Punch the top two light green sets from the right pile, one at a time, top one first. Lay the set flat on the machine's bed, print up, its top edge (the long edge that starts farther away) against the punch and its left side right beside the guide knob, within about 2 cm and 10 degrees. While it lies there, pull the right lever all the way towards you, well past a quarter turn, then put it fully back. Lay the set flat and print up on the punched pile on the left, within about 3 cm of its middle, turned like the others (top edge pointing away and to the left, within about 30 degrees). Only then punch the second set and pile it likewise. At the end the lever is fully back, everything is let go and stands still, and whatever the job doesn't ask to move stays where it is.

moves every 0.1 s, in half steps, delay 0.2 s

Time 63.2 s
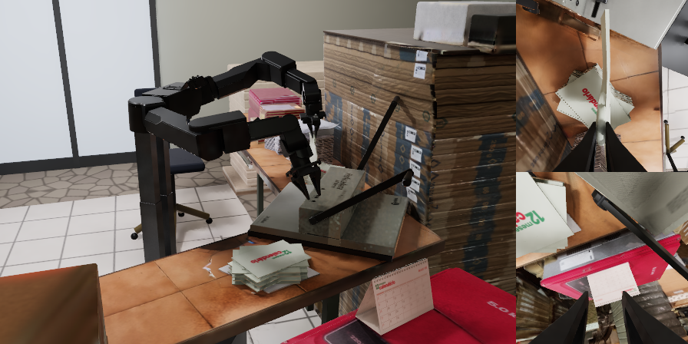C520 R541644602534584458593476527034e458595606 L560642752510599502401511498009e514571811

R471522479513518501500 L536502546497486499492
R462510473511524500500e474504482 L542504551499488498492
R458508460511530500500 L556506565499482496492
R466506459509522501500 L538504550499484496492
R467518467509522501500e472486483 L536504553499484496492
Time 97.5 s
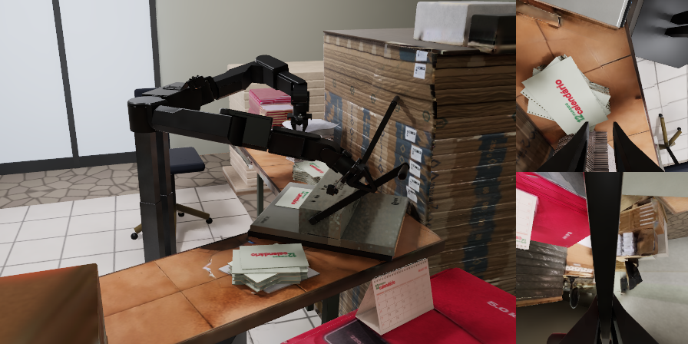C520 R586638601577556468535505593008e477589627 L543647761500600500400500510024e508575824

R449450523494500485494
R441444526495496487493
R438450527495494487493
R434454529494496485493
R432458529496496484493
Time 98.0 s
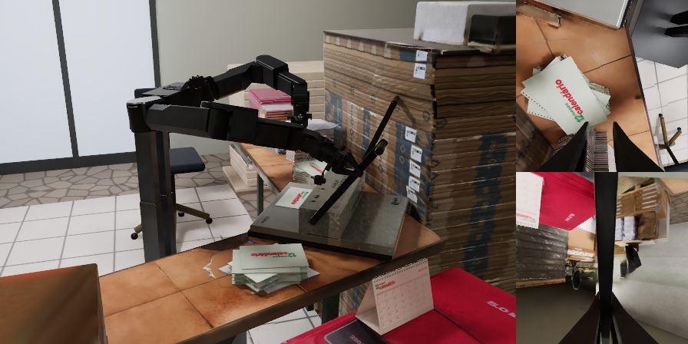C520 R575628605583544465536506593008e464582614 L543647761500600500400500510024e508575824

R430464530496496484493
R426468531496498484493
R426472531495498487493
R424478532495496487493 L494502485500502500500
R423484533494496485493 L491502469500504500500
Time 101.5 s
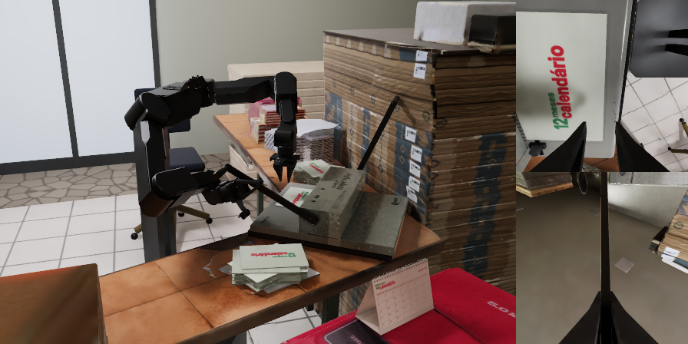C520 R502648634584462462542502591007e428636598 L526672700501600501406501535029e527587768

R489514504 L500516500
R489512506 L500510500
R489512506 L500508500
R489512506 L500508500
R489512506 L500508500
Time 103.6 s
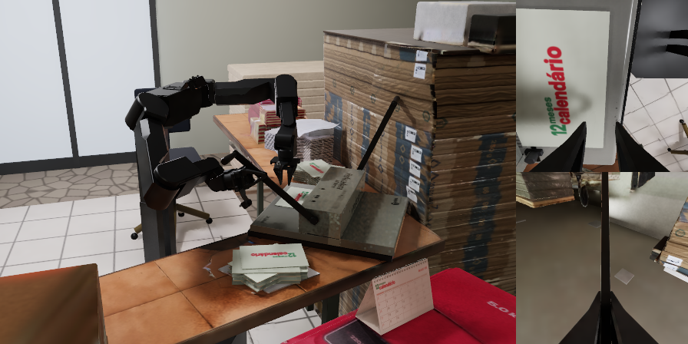C520 R508638632589476461541503591007e433624596 L526675700500600501406500534029e528589767

R551444481503498514493 Le503508508
R556448477503498514493
R557450477503500514493 L503496503
R561456473503500514493e518402508 L503496503
R566460471503500514493e520404514 L503496501
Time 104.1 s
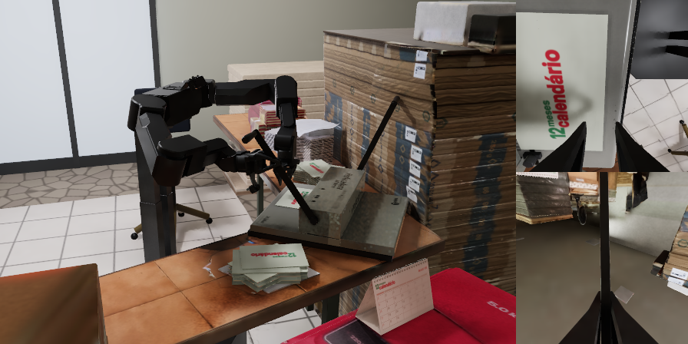C520 R520626627592494461539503592008e438604595 L525676699500600500406500534029e528590768

R570460470501502515493
R570468470500502513493
R570476470501500515493
R570480470501502515493
R572486469501502515493
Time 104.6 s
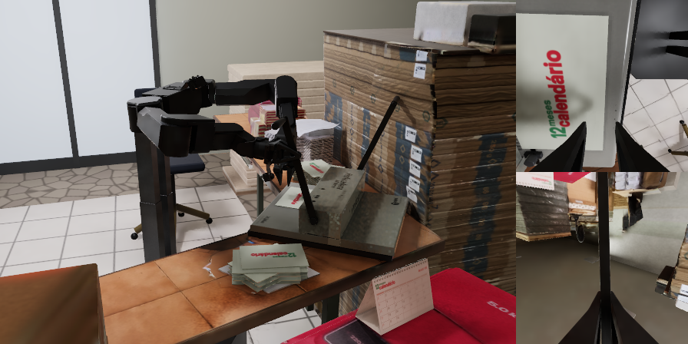C520 R536619621592510463537503593008e441585598 L525675699500600500406500534029e528590768

R574492469504500516493
R572496469504500516493
R570500470501502515493
R570506470502502516493
R570510470504502516493
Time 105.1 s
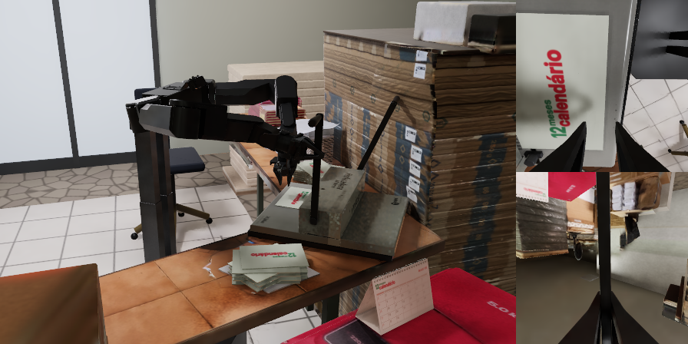C520 R553619614590526465536503593008e448577604 L525675699500600500406500534029e528590768

R568516471504502516493
R566522471504500516493
R566526471503500514493
R562534473504502516493
R561538473504502516493
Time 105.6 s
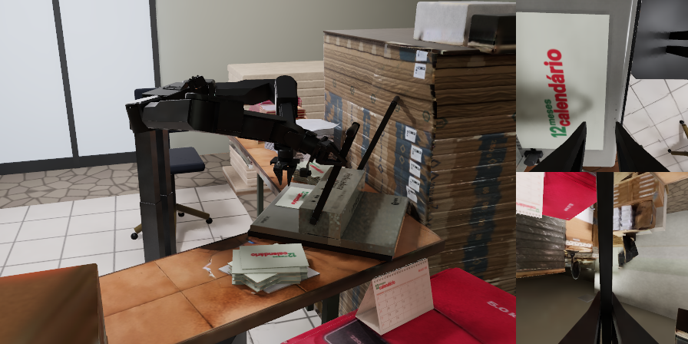C520 R569624608585542468534503594008e459576612 L525675699500600500406500534029e528590768

R553536476503502514493
R551540477503502514493
R551546477504502516493
R534532483502504510493e538540533
R525524487500504506493e529536528
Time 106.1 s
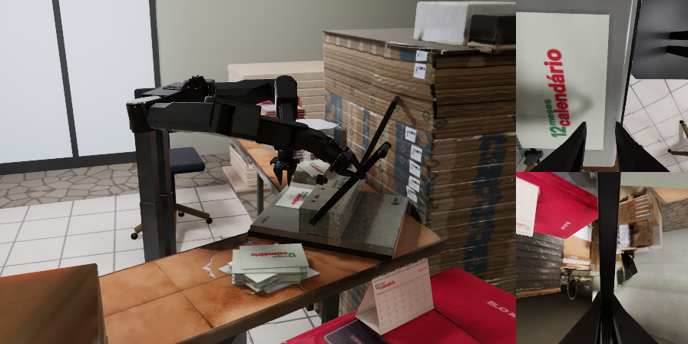C520 R582634603578556472532503595007e471582622 L525675699500600500406500534029e528590768

R526526490507500506494
R524526489503502508494 L499516498500502500500
R516520490 L499530496
R510510492501502504494 L495538498501502502500
R505506496 L493528498
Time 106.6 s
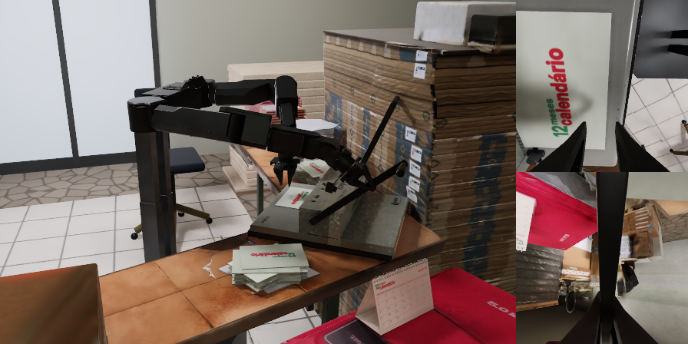C520 R587641601574561473532503595007e479590630 L526677699501600500406501535029e528591768

R504502494 L493522498
R504502499 L494522496
R504502499 L492526496
R504502499 L490526497
L492524495503504501500
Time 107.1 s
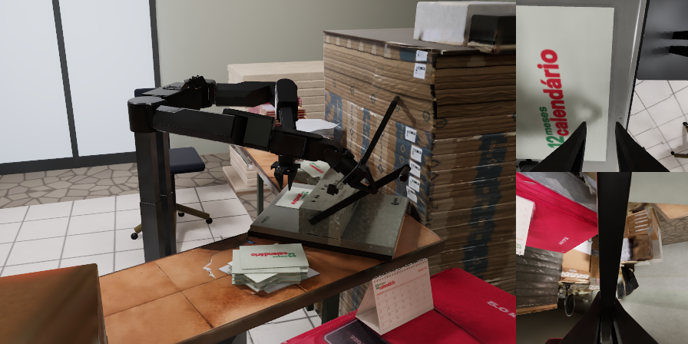C520 R588642600573563473532503595007e481592633 L526681699501600500406501535029e528595767

R504502499501502502494 L492524495e500524489
L492522495e501524491
L488514492
L495504491
L497500491
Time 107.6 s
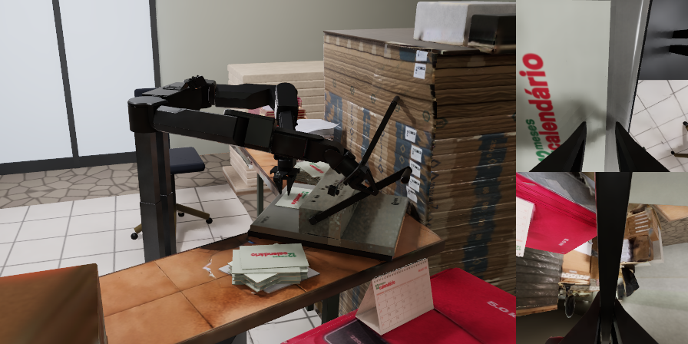C520 R589643600573563473532503595007e482593634 L525685700500600500407500536029e529598767

L497502492
L497502492
R500496500 L497502491
L495502493
L496502495
hold
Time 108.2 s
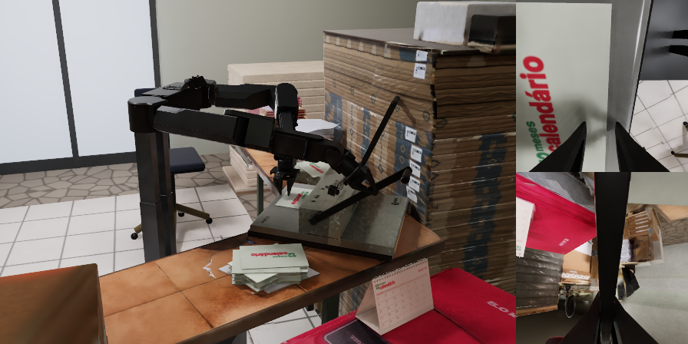C520 R589643600573563473533503594007e482593634 L525685699500600500407500536029e528598766

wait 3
R500496500
hold
hold
R500496500500500500528 L500500500500500500471
R500496500500500500528 L500500500500500500471
R502494499497498499522 L500500500500500500485
R500496500 L500500500500500500492
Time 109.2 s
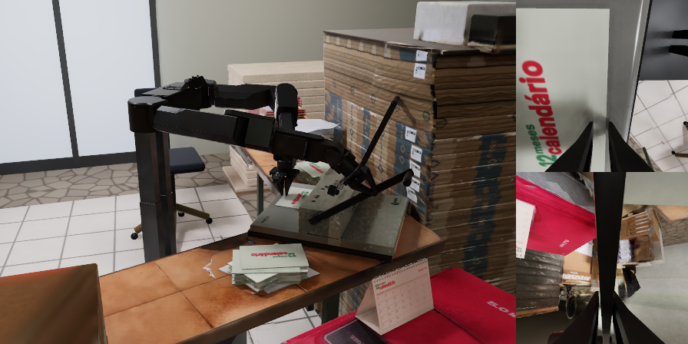C520 R589643600572564473533502594031e482593634 L525685698500600500407500536008e528598766

L500500500500500500492
L500500500500500500492
hold
R482484509 L504478499
R465468515 L506456498
R433446520 L512418493
R413438524 L523386492
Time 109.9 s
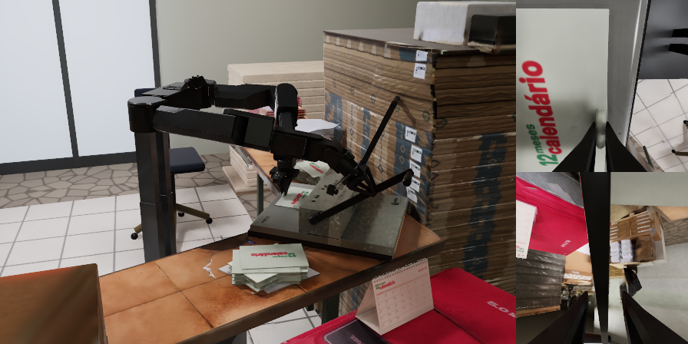C520 R586641602572564472534503594034e478589629 L525684699499600502407499536008e528596766

R412460532503492501500 L524388491494500496492
R421484535503492503500 L518410498
R426496531501494504500 L513424506
R450502521501494504500 L510448505
R448494509 L519448510e487446511
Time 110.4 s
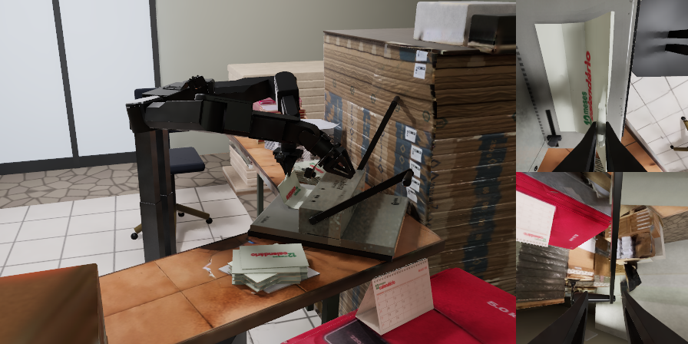C520 R567631605572563471534503594034e460576613 L528662696500600501407499537008e527584768

R435490503 L519448523e485440516
R418492503 L533436531502494495492
R445496501e452502467 L521456522499492498492
R448496509e455504472 L524472536499490498492
R438492512 L528474554499486498492e488466547
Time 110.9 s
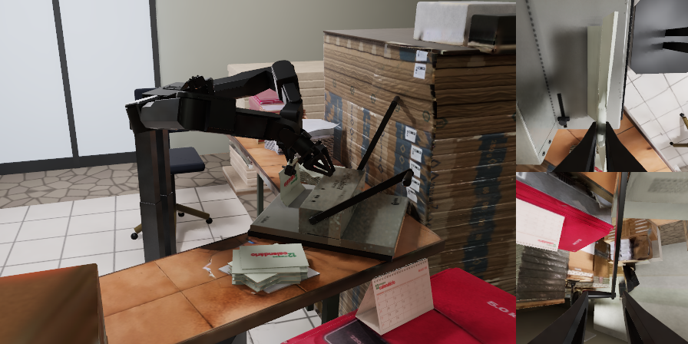C520 R553629606572563472534503594034e448573605 L531651698501600500407501537008e524574771

R420496508 L535466566499482498492e483460559
R449488502 L521472546499488498492
R466490506 L515486546498490501492
R464498507 L516490562500488500492
R454494502 L530484581499484498492
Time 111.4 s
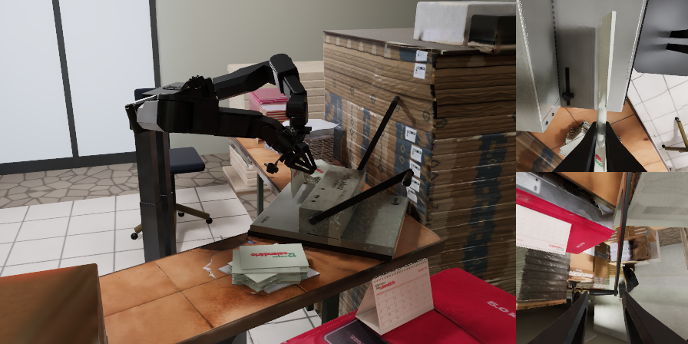C520 R541628608572564473533502594034e438572600 L537646708502600500404502528008e522569780

R468494493 L521484556499488498492
R485498495 L516484549499490498492
R495500498 L517486558501490497492
R497500497 L530482576501484497492
R497498497 L525486557499488498492
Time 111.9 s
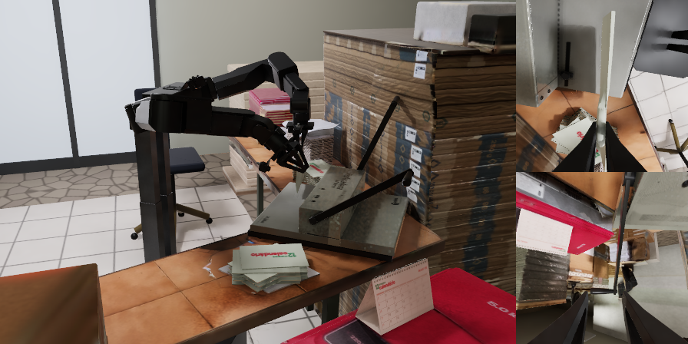C520 R536627609572564474532502595034e434572598 L542644721503600500402503518008e520569791

R498498494 L525488550499490498492
R499498496e496510495 L530488559500488496492
R499500496e496512495 L541486577498482494492
L531488557499486496492
R499512503 L531490550499486498492
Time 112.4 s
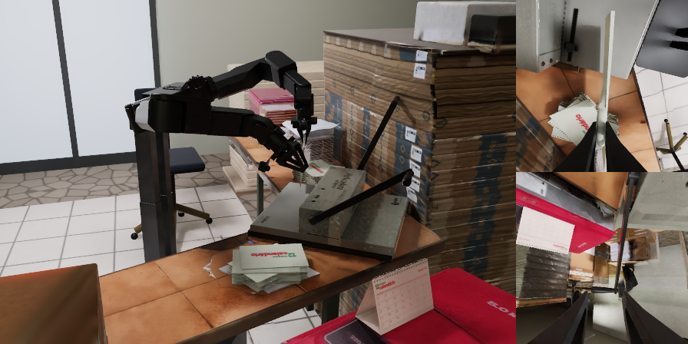C520 R536625608573563472533503594034e434572598 L548643735504600500400504509008e518569800

R499506503 L537490555499486498492
L548490572499482496492
L536492557499484496492
L536494551499486496492
L542494555500486496492
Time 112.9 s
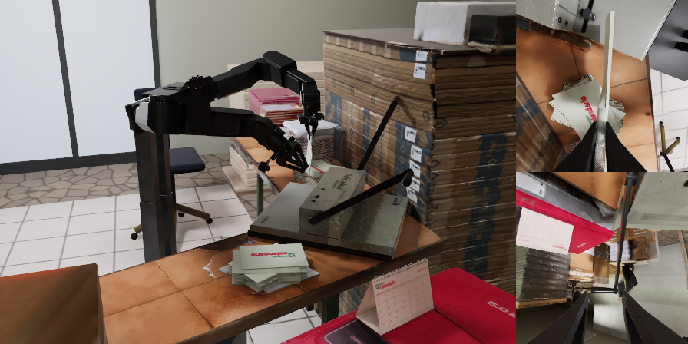C520 R536626608573563473533502594034e433573598 L556643747505600501400505498008e515570808

L553496570500480496492
L535498555499486498492e491516529
L536500551499486498492e494518525
L541504549497486497492
L552508566497480497492
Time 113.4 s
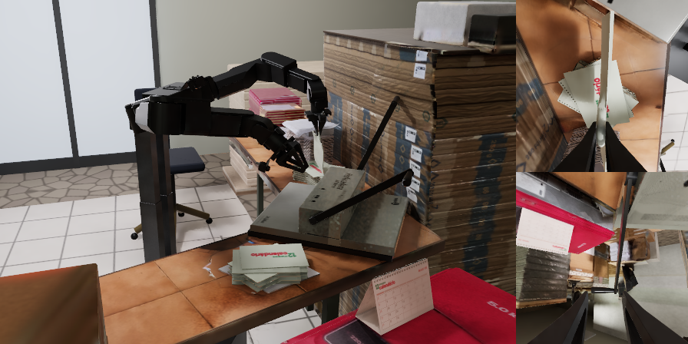C520 R536626608573563473533502594034e433573598 L564642757508600502401508491008e514572813

L536502551497484499492
L536502551499486498492
L541506553499486498492
L555510567499480498492
L536506551499486498492
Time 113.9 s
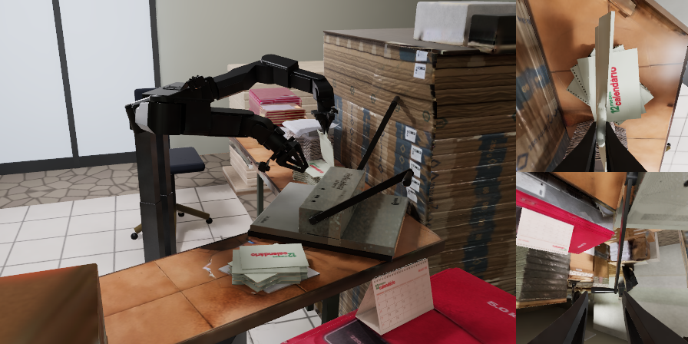C520 R535626608573563473533502594034e433573598 L574643768509600503402510481008e514574814

L534504547501486497492
L533504543499488498492
L538506550501486497492
L530504540501488497492
L522502526500492500492
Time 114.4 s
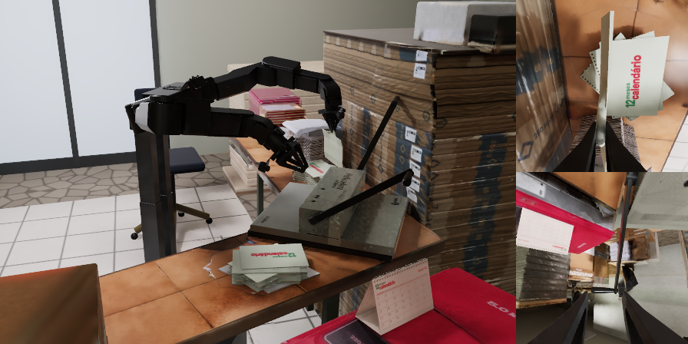C520 R535626608573563473533502594034e433573598 L583645780511599504405511471008e515577814

L518502521500496500492
L517502517499494498492e504512499
L513502517500494500492e503512503
L509502514
L512498515499494498492
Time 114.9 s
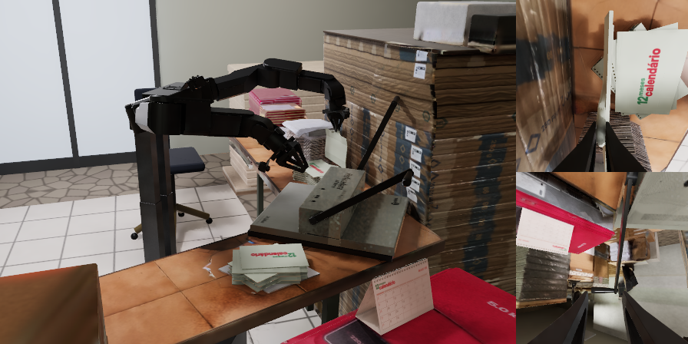C520 R535626608573563473533502594034e433573598 L587646784511599504406512468008e516578812

L512496510
L511498507
L508498505
L503498503
hold
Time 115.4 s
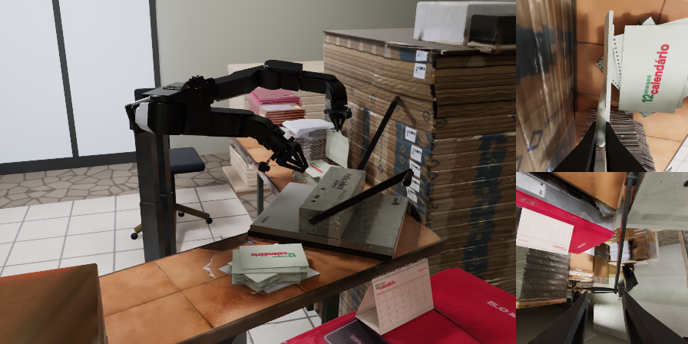C520 R535626608573563473533502594034e433573598 L589646787511599505407512465008e517580812

hold
hold
hold
hold
hold
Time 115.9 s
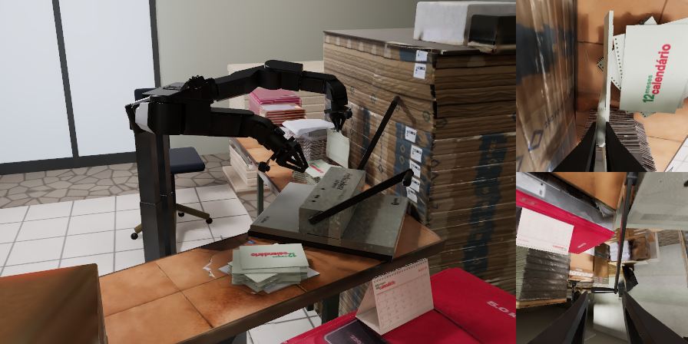C520 R535626608573563473533502594034e433573598 L590646787511599505407512465008e517580811

hold
hold
hold
hold
L492512496
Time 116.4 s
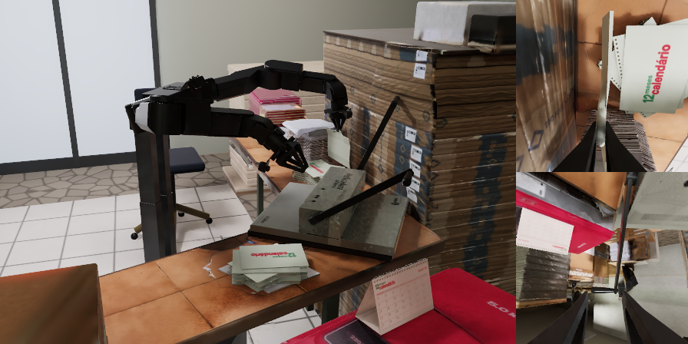C520 R535626608573563473533502594034e433573598 L590646787511599505407512465008e517580812

L482526492
L461526487497500503492
L446524488498500507492
L438526482496504508492
L437526474496504508492
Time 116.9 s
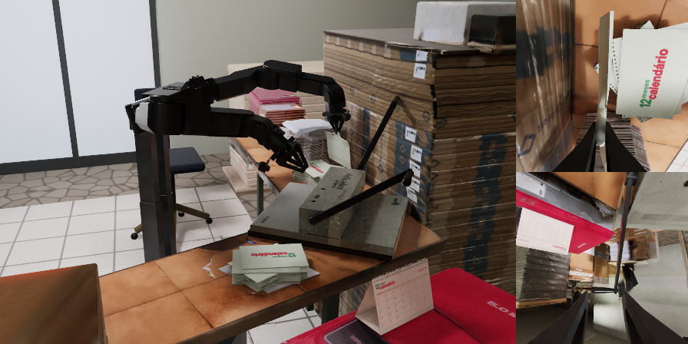C520 R535626608573563473533502594034e433573598 L585650785512599505408513463008e515581815

L438542476497504510492
L441554479496504508492
L452552490498502507492
L447560494501502508492
L448560491500500506492
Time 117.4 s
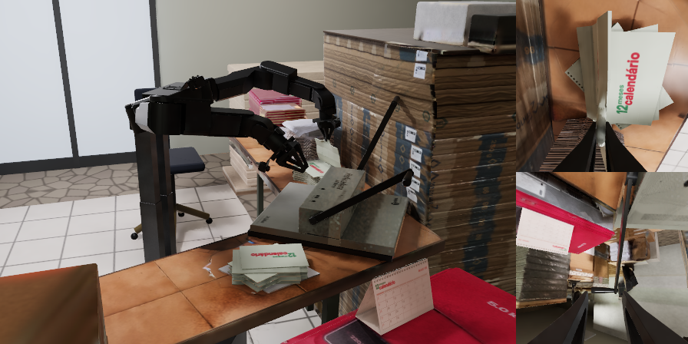C520 R535626608573563473533502594034e433573598 L574658779508600502407508464008e512583821

L445558488501504508492
L443560489501504508492
L443560489501502508492e495536517
L444556493501502508492e494536517
L452548490496500508492
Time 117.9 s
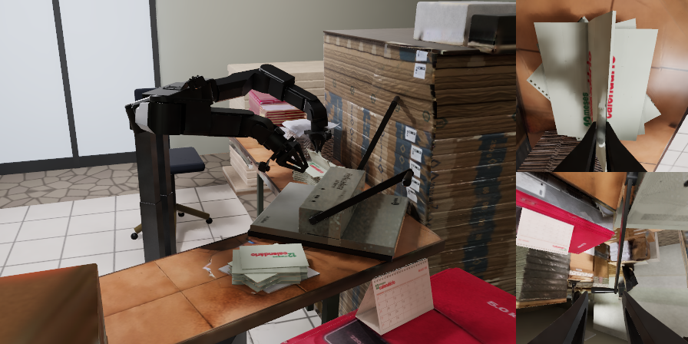C520 R535626608573563473533502594034e433573598 L564670776506600502407506464008e512587824

L463534492
L468528495500500504492
L469528497500502506492
L475524501
L479522501
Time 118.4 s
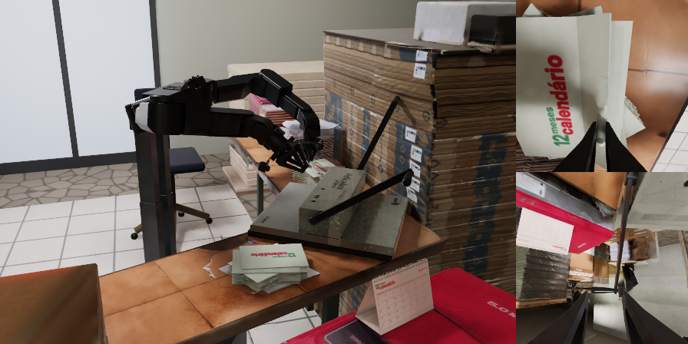C520 R535626608573563473533502594034e433573598 L556678773502600500407502464009e511592825

L479522501
L480522503
L482518504502500506492
L481520505
L482520502
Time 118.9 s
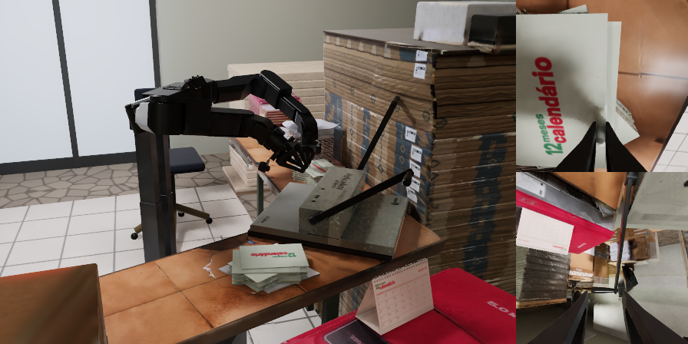C520 R535626608573563473533502594034e433573598 L554681772502600500407502464009e512593825

L482518502
L484514502
L488510502
L488510502
L489510504
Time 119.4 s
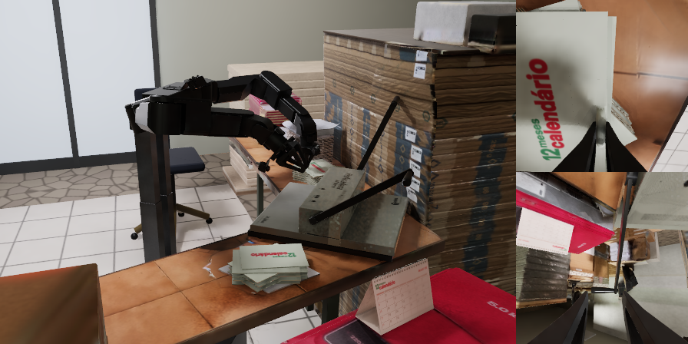C520 R535626608573563473533502594034e433573598 L553683772502600500407502464009e512594825

L489510504
L491508503
L494504502
hold
hold
